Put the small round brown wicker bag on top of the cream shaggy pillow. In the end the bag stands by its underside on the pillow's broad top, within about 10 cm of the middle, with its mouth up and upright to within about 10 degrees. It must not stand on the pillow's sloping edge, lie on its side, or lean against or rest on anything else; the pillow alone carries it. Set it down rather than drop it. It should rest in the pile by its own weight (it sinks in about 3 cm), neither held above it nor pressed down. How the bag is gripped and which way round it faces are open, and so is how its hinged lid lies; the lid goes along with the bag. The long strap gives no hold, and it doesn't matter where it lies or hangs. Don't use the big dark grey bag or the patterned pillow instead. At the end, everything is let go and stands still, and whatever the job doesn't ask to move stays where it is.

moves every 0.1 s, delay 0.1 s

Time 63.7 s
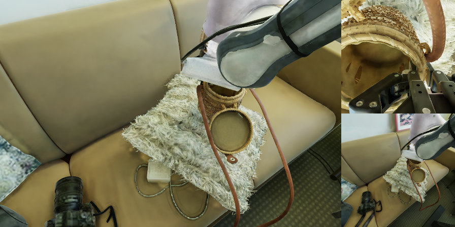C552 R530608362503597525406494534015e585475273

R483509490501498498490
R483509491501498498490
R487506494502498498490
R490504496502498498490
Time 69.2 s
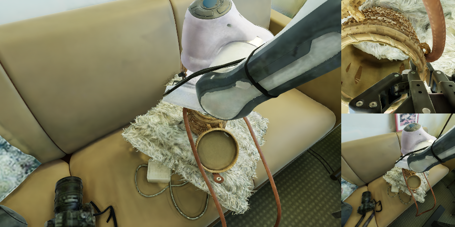C552 R523621354506597524406498533015e578483272

R491518510502499502490
R491518510502499502490
R491518510502499502490
R491519510502499502490
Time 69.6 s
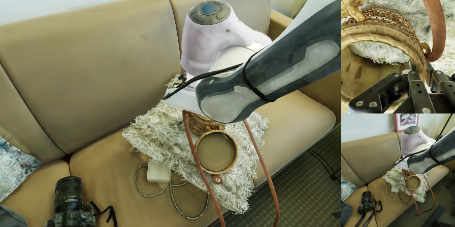C552 R523623354506597524406497533015e578484272

R491521510502499502490
R500500500500500500490
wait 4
R500501500500500500540
R500501500500500500540
R500501500500500500540
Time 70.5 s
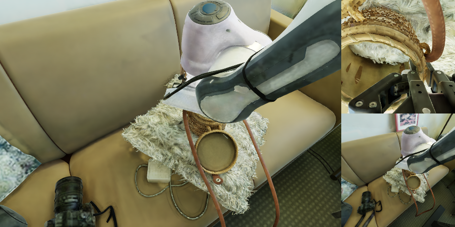C552 R522623354506597524406497533025e578484272

R500502500500500500540
R501502499500500500535
R500502500500500500525
R500502500500500500516
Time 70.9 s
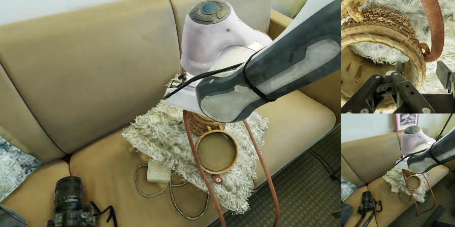C552 R523623354506597524406498533062e578484272

R499501500500500500507
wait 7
R499491499
R499480498
R499463496
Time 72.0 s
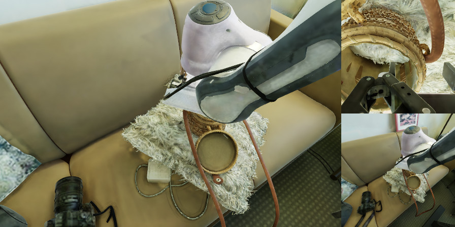C552 R522622354505597524406497533069e578482272

R500448492
R502435488
R503428485
R505431483
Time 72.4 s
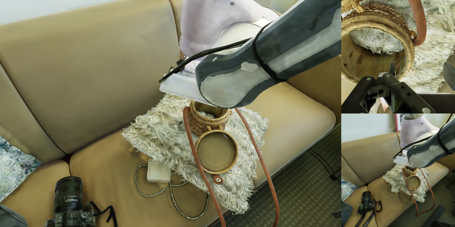C552 R520607354505597525406496533069e581474269

R506437483
R507459486
R508478489
R507493492
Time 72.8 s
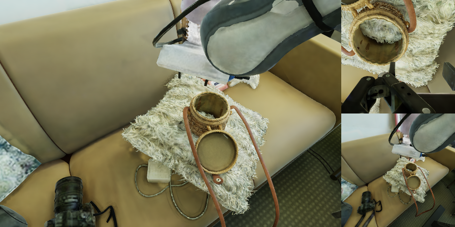C552 R520591351505597524406496534069e584464264

R506500494
R504501496
R502499498
R501497499
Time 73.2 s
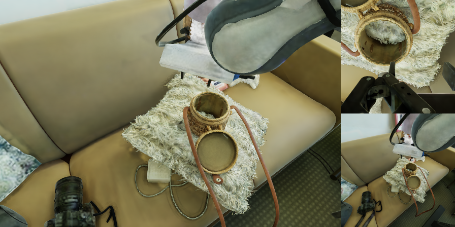C552 R521592350506597524406498534069e585463264

R500497499
R500497499
R500498499
hold
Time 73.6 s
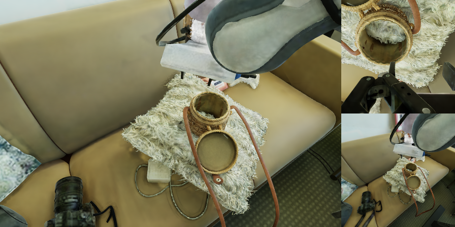C552 R521591350506597524405498532069e585462263

hold
hold
hold
hold
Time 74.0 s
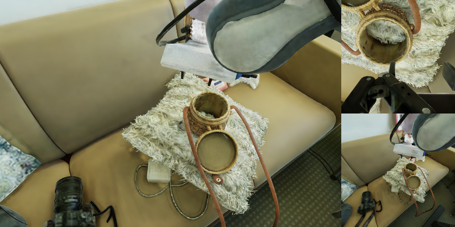C552 R521591349506597524405498532069e585462263

hold
hold
hold
hold
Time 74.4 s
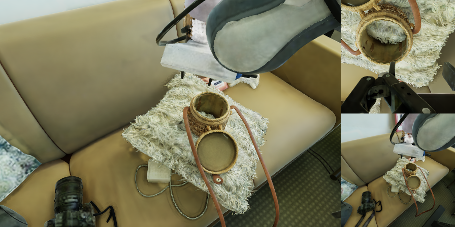C552 R522591350506597524405498532069e585462263

hold
hold
hold
hold
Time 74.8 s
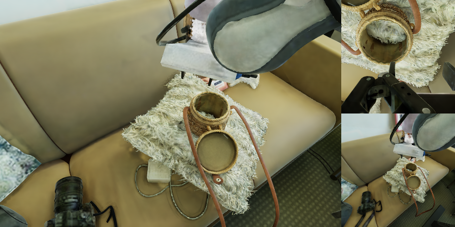C552 R522591350506597524405498532069e585462263

done
